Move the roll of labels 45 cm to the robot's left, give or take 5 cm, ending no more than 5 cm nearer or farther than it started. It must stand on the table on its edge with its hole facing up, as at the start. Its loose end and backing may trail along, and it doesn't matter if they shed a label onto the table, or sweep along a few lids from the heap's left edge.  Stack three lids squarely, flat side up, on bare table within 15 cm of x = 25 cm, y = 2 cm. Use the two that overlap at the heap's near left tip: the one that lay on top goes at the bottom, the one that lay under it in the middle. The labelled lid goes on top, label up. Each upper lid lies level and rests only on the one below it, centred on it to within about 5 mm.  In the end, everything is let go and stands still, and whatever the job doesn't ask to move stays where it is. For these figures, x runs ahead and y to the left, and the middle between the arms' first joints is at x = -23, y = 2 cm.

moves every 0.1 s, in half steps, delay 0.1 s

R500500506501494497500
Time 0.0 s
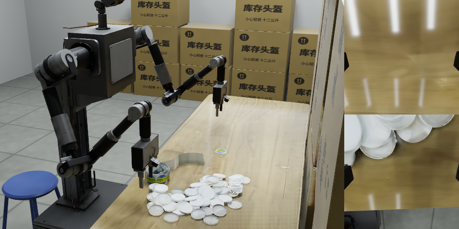C520 R476693593501600497466498406082e413681605 L566693785500600501467501406082e505675815

R499496504501490496500 L493504498
R498496518502480493494 L492504496
R498496530505470490494 L495502498
R497496539506462487492
R497496544505456485494
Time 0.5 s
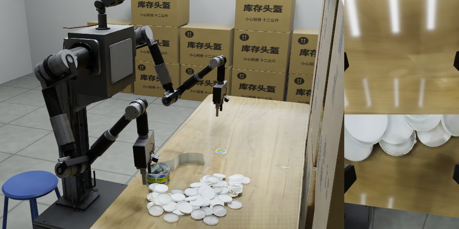C520 R476692601510599503492504400073e410682606 L566693785500600501467501406082e505675815

R495496546505454485493
R495494546507456485493
R495494546507456485492
R495496546505454485494e472502487
R496496548506454487492e473500484
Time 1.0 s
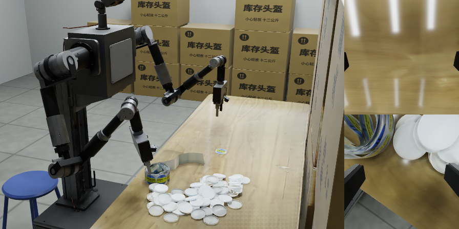C520 R476691617520596518539509408062e403684608 L566693785500600501467501406082e505675815

R497496544506456487493
R497496546507456485492
R496496548507454485493
R496496548507454485492
R497496546505456485493
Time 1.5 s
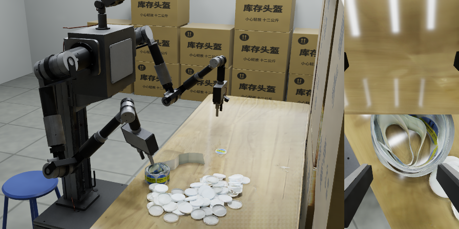C520 R476689633522591535578506437046e398685607 L566693785500600501467501406082e505675815

R499498539504462488494
R500498534505466490495
R500498519504476492500
R501498508502488495500
hold
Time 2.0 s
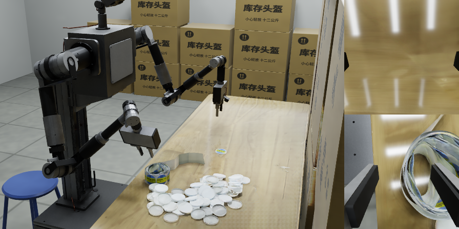C520 R474689643518587546593501462041e397685607 L566693785500600501467501406082e505675815

R502500493e500496487
R503500490e499496485
R502500489
R503500490
R504500492
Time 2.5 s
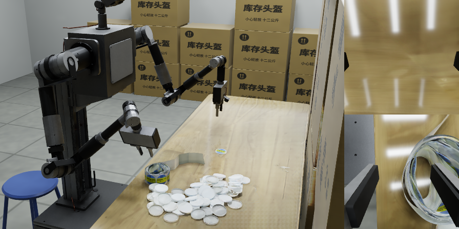C520 R474689643518587546593501463041e396685605 L566693785500600501467500406082e505675815

R502500495
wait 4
R500512494498498501500
R498524490497496499500
R500544487499494498500
R501562485500492500500
R502560499
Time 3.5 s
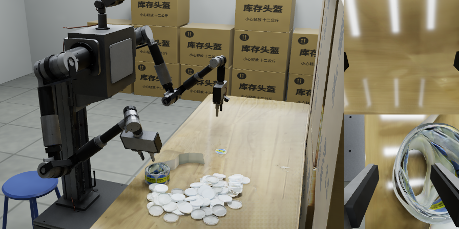C520 R476697640518587546594498467041e392685604 L566693785500600501467500406082e505675815

R502554512
R503550520
R504546524
R503526514501498502460
R499506504501498502460
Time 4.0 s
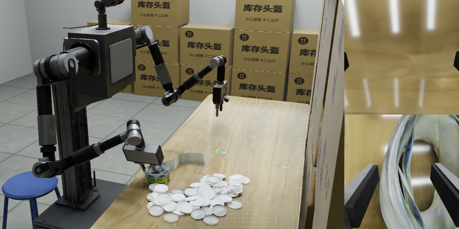C520 R476710643516588545595500467014e386685606 L566693785500600501467500406082e505675815

R501500502500500500486
R500500500500500500488
R500500500500500500488
R500500500499500498488
hold
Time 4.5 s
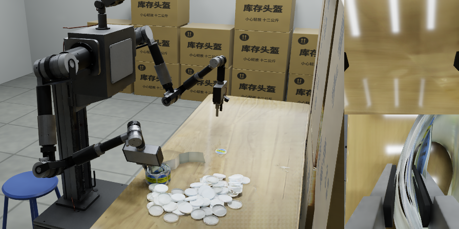C520 R477710643516588545594500467012e386685606 L566693785500600501467500406082e505675815

hold
hold
hold
R501492502
R501484502
R509472518
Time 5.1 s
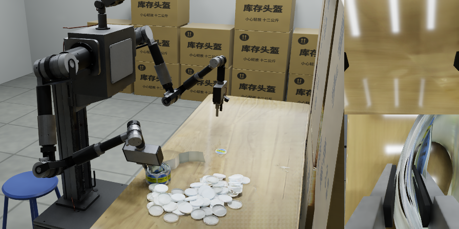C520 R476709643515588545595500467012e388686608 L566693785500600501467500406082e505675815

R514464538
R527470569
R536480595
R537488610
R539496615
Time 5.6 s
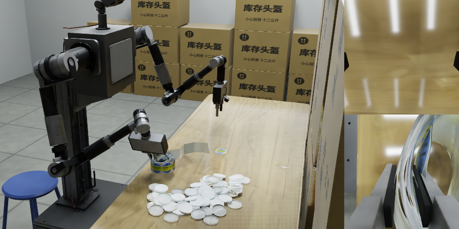C520 R483703663516588545594500467012e399687617 L566693785500600501467500406082e505675815

R540500617
R540500617
R540502617
R538504618
R538502618
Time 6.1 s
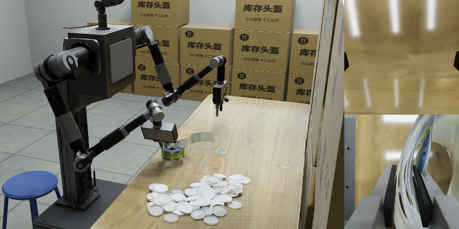C520 R494704694516588545594500467012e413686636 L566693785500600501467500406082e505675815

R540502617
R538502618
R538502618501498502490
R538502616e559470545
R538502612e560466536
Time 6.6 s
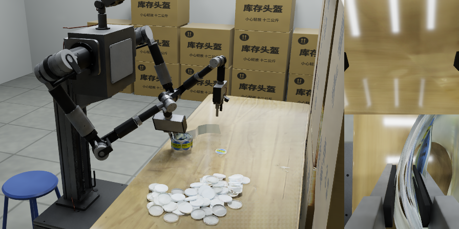C520 R505705725515588545594500467012e425680653 L566693785500600501467500406082e505675815

R535508598
R529510594
R523512575
R518514557e538476505
R510516535e534486483
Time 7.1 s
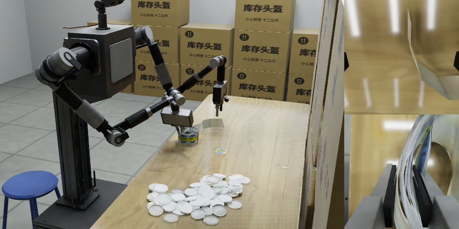C520 R513708748515588545594501467012e435673663 L566693785500600501467500406082e505675815

R504522511
R503514503500500500527
R500504500500500500527
R500500500500500500511
hold
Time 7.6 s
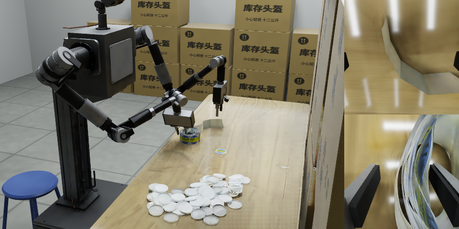C520 R514710749516588545594500467038e438672661 L566693785500600501467500406082e505675815

hold
hold
hold
hold
hold
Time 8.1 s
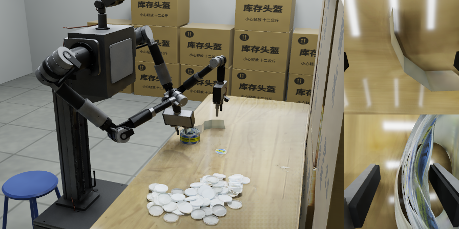C520 R514710749516588545594500467038e438672661 L566693785500600501467500406082e505675815

hold
hold
hold
hold
hold
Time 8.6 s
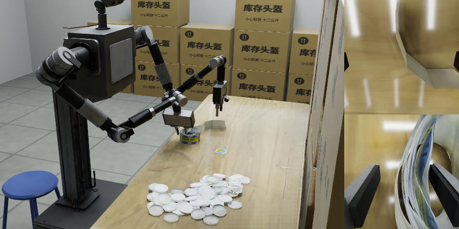C520 R514710749516588545594500467038e439671661 L566693785500600501467500406082e505675815

hold
R498488494
R496476489
R495456474
R495440462e530494453
R508444440e541490436
R524450419497502499500
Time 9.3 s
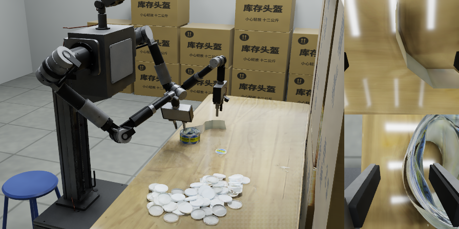C520 R512698742515588546595501468038e443670654 L566693785500600501467500406082e505675815

R535472402492506503500
R547490388491508503500
R549500382487510505506e537480427
R549504382486512507506e538474429
R552504379485512505505
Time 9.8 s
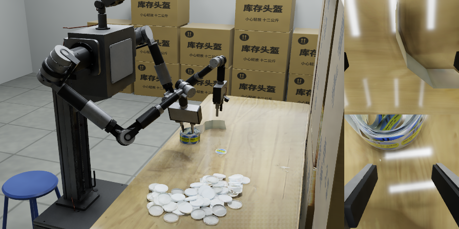C520 R524695713514592536592501461044e451666639 L566693785500600501467500406082e505675815

R548506381485512505500
R546504381486512507505
R547504383486512507500
R549504382485512505500
R546504381485512505500
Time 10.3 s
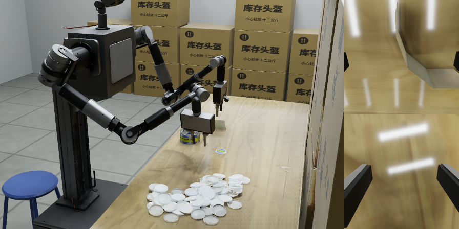C520 R536697682510597521587501451051e458659625 L566693785500600501467500406082e505675815

R546506381486512507507
R547504383486512507507
R545504384486512507505e524468485
R545504384486510507500e523468492
R537508408489510506500
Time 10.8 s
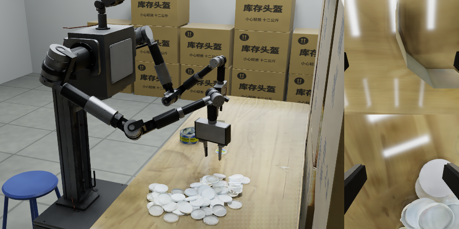C520 R548699649505600506582500442061e464651618 L566693785500600501467500406082e505675815

R529516428491508505500
R520524461494504502500
R509532488
R502520499e498508518
R500504500e499506515
